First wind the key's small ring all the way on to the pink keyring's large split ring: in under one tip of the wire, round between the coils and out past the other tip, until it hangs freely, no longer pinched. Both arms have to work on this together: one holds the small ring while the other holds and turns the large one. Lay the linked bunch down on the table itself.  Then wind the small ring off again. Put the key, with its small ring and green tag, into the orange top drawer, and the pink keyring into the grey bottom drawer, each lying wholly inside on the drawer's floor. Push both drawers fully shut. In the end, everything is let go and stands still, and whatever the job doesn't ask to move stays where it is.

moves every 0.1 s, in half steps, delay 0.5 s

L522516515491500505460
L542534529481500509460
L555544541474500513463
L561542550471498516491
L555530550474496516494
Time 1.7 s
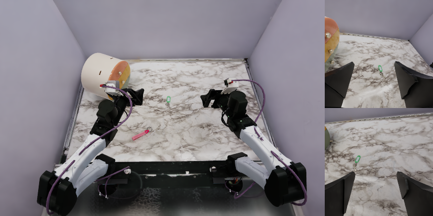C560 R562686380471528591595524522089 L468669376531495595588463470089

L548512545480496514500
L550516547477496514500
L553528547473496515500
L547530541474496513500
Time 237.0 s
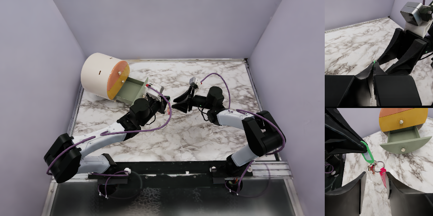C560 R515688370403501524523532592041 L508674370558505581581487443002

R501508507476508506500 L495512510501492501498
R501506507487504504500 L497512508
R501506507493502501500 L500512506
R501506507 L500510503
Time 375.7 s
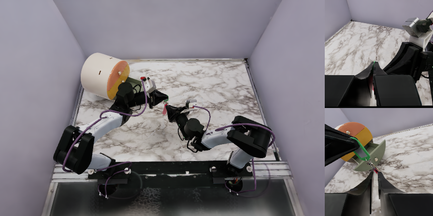C560 R510692368460494591581543539016 L507675370595500530530499405002

R493484510
R493486510
R496492504
hold
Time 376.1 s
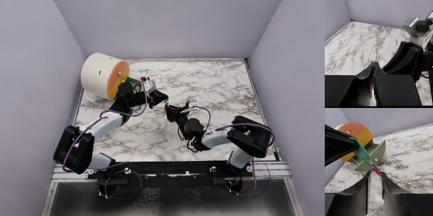C560 R510692368460494591581543539022 L507675370595500530530499405002

hold
hold
hold
R500496500
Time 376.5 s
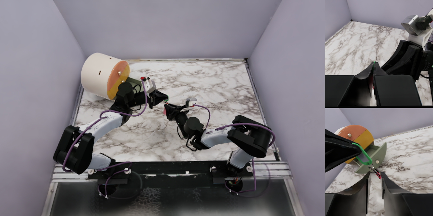C560 R509690369460492592581545539022 L507675370595500530530499405002

R500496500
R500496500
R500496500
R500496500
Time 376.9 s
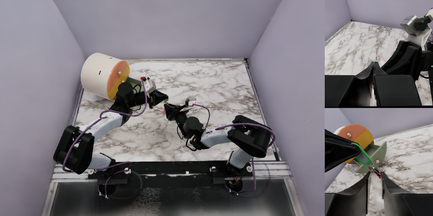C560 R509691369460493592581545538022 L507675370595500530530499405002

R500496500
R504496493
R509494486
R508492479
R508498473
R506510478
R503522483497502491500
R504526493497504491500
R504526499497504491500
R506526503497504491500
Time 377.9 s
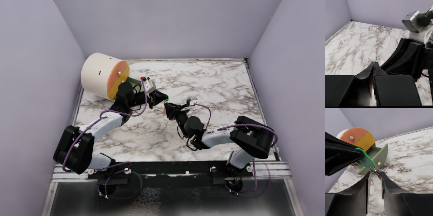C560 R509687368460490591579547540022 L507675370595500530530499405002

R506526506497502491500
R504526507497502491500
R504528507497502491500
R504528510497502491500
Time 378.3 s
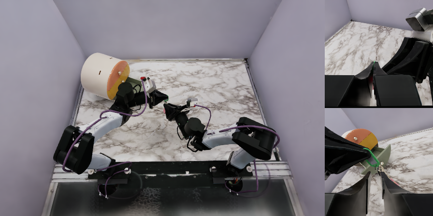C560 R508686367460490591578548540022 L507675370595500530530499405002

R501528510497502491500
R498526510497500491500
R497524508496500493500
R497522508497500494500
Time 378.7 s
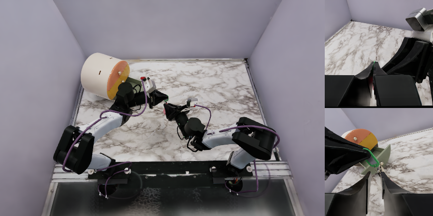C560 R509686367460490591578548540022 L507675370595500530530499405002

R494520508497500494500
R494522506497500494500
R496520504497500494500
R497520503497500494500
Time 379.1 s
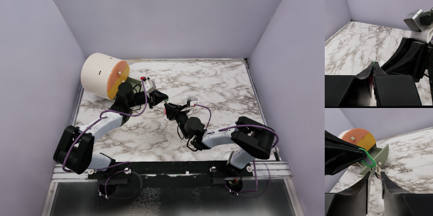C560 R509687368460490591579547539022 L507675370595500530530499405002

R497520503497500494500
R497518503
R500512503
hold
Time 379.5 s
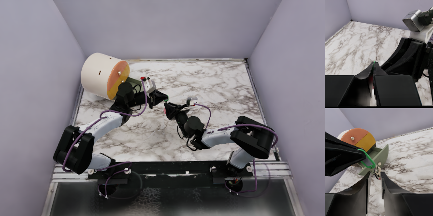C560 R509687369461491591579547539022 L507675370595500530530499405002

hold
hold
hold
hold
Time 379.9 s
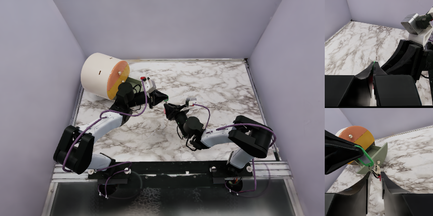C560 R509690369460493591580546538022 L507675370595500530530499405002

hold
hold
hold
hold
hold
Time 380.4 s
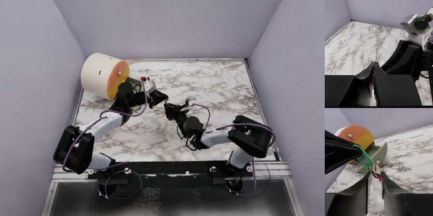C560 R509690369460493591580545538022 L507675370595500530530499405002

R503498492
R506498483
R508496473
R511496465
R504500463500500500492
R498506469500502497492
R486510480500504497487
R476510487500506497491
R476508501500506497494
R478500515
R492496521
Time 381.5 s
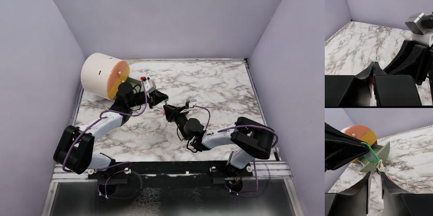C560 R507689365458492591579546540015 L507675370595500530530499405002

R499500523
R511504517
R515502513
R514502503
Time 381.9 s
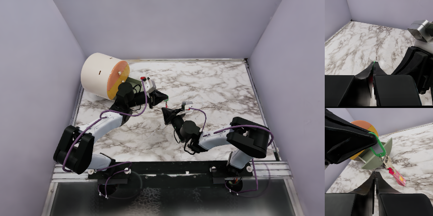C560 R503690364458493591579546540003 L507675370595500530530499405002

R513502499
R517502498
R520502498
R524502496
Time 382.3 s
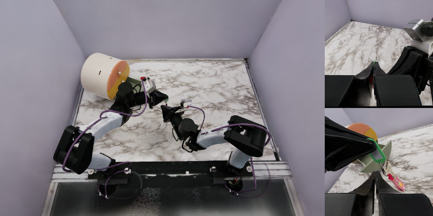C560 R504690367461493592580546538003 L507675370595500530530499405002

R524502496
R524502496
R524504496
R524504496
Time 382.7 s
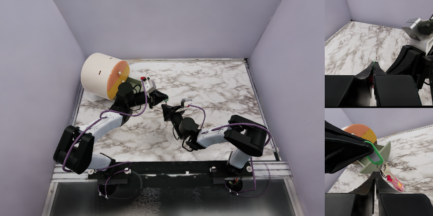C560 R504690368460493592580546538003 L507675370595500530530499405002

R521504496
R521504496
R521504496
R517504495
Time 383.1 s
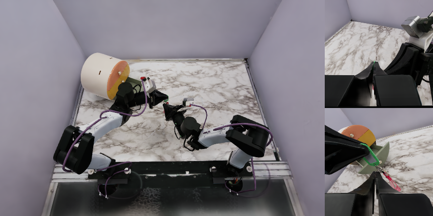C560 R506690369461492592580545538003 L507675370595500530530499405002

R514500495
R512500492
R512500492
R512502492
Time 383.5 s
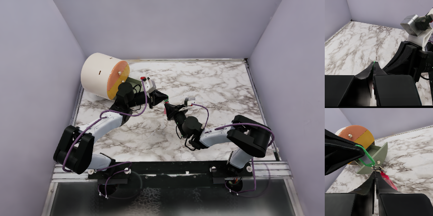C560 R508690369461493592581545538003 L507675370595500530530499405002

R512502492
R509500495
R506496497
R501494499
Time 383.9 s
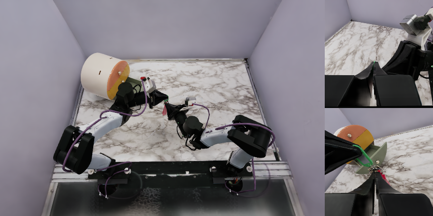C560 R509690369460493592581545538003 L507675370595500530530499405002

hold
hold
hold
hold
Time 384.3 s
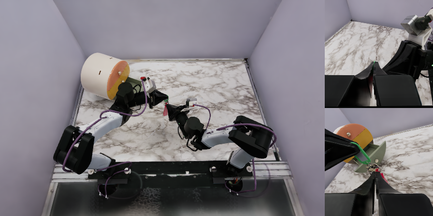C560 R510691369460493591581544538003 L507675370595500530530499405002

hold
hold
hold
R499502499500500500536
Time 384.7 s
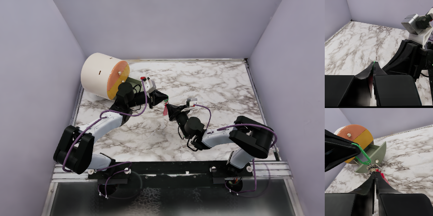C560 R510690369460493591581545539003 L507675370595500530530499405002

R497502497499502501536
R494500497499502501526
R493502496497504503500
R493502504497508503500
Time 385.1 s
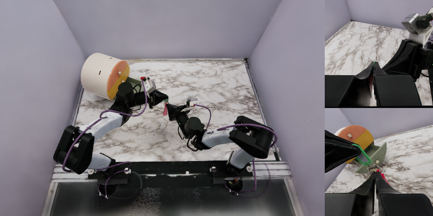C560 R510690369460492591580545539003 L507675370595500530530499405002

R493500510497512503500
R490500515498514504500
R487498521498516504500
R485498517500512503500
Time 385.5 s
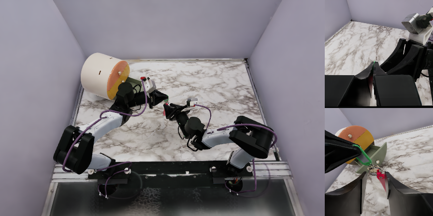C560 R510690369460492591580546539038 L507675370595500530530499405002

R488496511500508503500
R491496505500506503500
R491496505
R490496504
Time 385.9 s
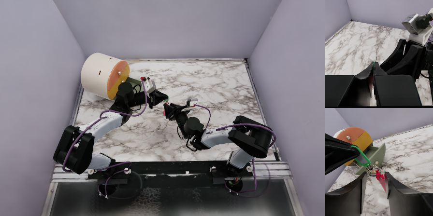C560 R510690370465492593581547535038 L507675370595500530530499405002

R490498504500504500493
R491498503500502500493
R496502501499502499495
hold
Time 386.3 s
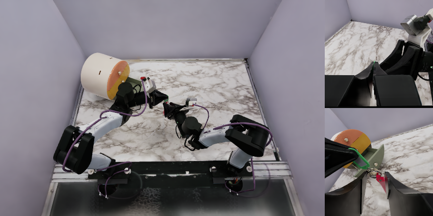C560 R510690371467492594582548533038 L507675370595500530530499405002

hold
hold
R499504499500498497495
R499504499500498497495
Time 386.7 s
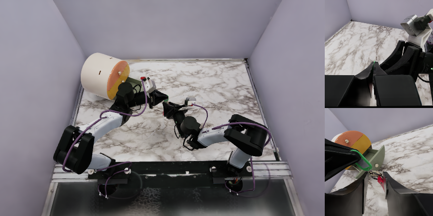C560 R508689371468492594582548532032 L507675370595500530530499405002

R499504499
R499504499
R500504500
R500504500
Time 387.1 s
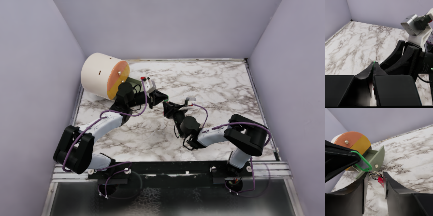C560 R509689371469492595582549531031 L507675370595500530530499405002

R500504500499500499490
R500504500499500499490
R500504500499500499490
hold
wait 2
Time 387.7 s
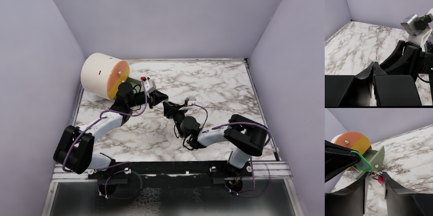C560 R509689371469492595582549531030 L507675370595501530530499405002

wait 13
R500500497500494494490 L498496504487500495498
R499498493499488490490 L497496511475500491498
R497498491499484484490 L497496514464500488498
R499494487500480483490 L494494520457500483498
R503490489503478483490 L494492520454500483498
R503492489505478482490 L494492517452502482498
R503492489505476473490 L495496515450502482498
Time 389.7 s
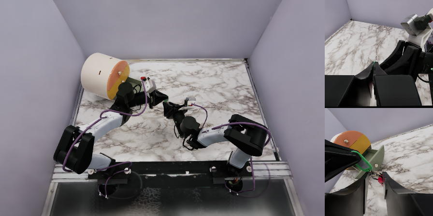C560 R508690371467493594582547532030 L508676370595501531531495405002

R500492486505476468490 L494498514450502482498
R500492486507474461490 L494498514450502482498
R497490489508474459490 L494496514451502480498
R495488491511472456490 L494494517452500482498
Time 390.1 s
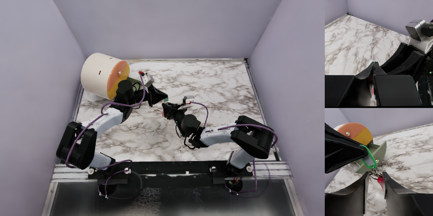C560 R507689370459497591582542538030 L507676373595501532531474409002

R492484491511472456490 L494494520454500480498
R490484493515476452490 L494490517464500485498
R490486493520480451490 L495488513475500488498
R492488494524482450490 L494488508486498491498
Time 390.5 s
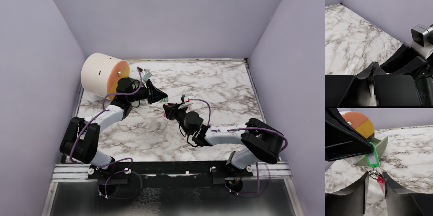C560 R508689368450505586584528547030 L506678375595502531528450418002

R494488494527484450490 L494488508492498494498
R493486493527484450490 L494490511493498496498
R492488491527484450490 L494492511493498496498
R494488494521488464490 L494492511496498496498
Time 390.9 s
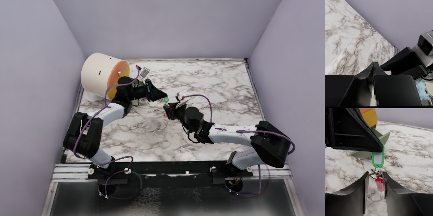C560 R507689367443514581582509556029 L506679376595502531524433430002

R497488497516492476490 L494492511
R500488500512496489490 L494490511
R499486499507498496490 L494490511
R496486498506498500490 L495488510
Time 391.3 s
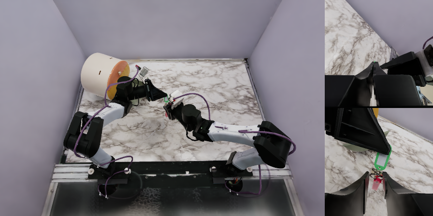C560 R506689367442520579577484561029 L506678376595501531523430433002

R496486498 L497488508
R497488497 L498490507
R499490499 L500492506
R499492499 L500494506
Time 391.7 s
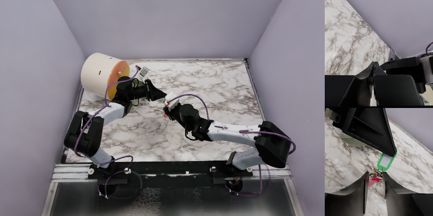C560 R506689367441523578573473563029 L506679376595501530522428434002

R500496500 L498496504
L498498504
L498500504
L498500504
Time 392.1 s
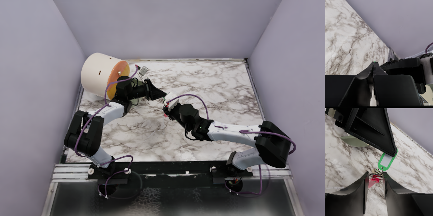C560 R506688367441522578572472563029 L506678377595501530521428434002

hold
hold
hold
hold
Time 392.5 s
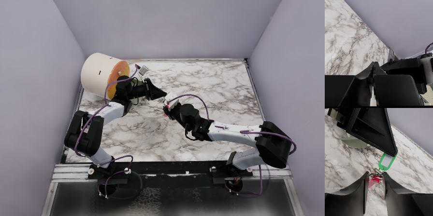C560 R506687367441521578573472563029 L506677377595500530521429433002

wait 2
R500502497506496486490 L498506504489498497498
R500502494512494475490 L497508508476498492498
R500502494518490464490 L497512511465498489498
R502502493521490455490 L497512511461500488498
R500504494524490450490 L497506508468500489498
R497502494524488447490 L497498506478500491498
R496502496526488446490 L496496504486500494498
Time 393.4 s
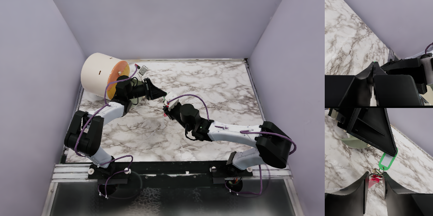C560 R506687367441520578571469563029 L505677377595500530520427435002

R494506497527488444490 L496498504489500494498
R494510497520490457490 L496502504493500496498
R492512497512492469490 L496504504
R492512497503494480490 L498504504
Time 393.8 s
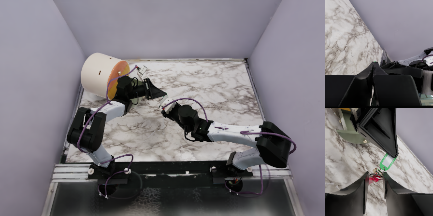C560 R506687366442523578561449561029 L505680378595501530517415449002

R490512495502494487490 L497504503
R489512497499494490490 L496504504
R489512497497496491490 L497504503
R490512495497496494490 L497504503
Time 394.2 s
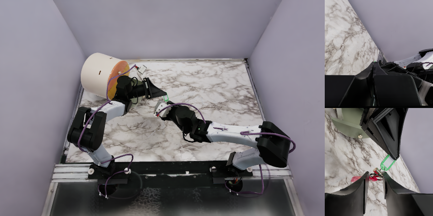C560 R507686366444525579548432556029 L505679378595500530515413453002

R492510494496496496490
R493510493497496497490
R493508493
R493508493
